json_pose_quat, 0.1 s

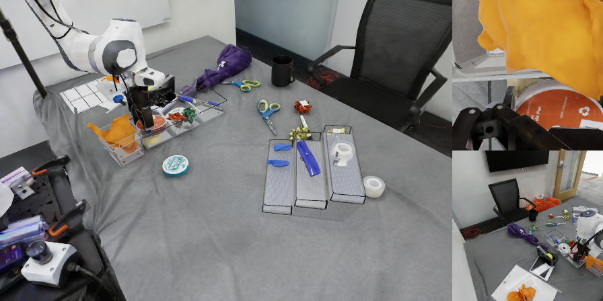R 452 86 36, -15 -9 -98, -1 100 -9, 88. Camera 265 -723 632, 39 62 -68, 81 -58 -6
{"arm": {"position": [0.452, 0.086, 0.036], "rotation": [0.078, 0.001, -0.996, 0.043], "gripper": 0.088}}

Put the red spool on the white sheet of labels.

{"arm": {"position": [0.453, 0.085, 0.036], "rotation": [0.075, -0.003, -0.996, 0.040], "gripper": 0.048}}
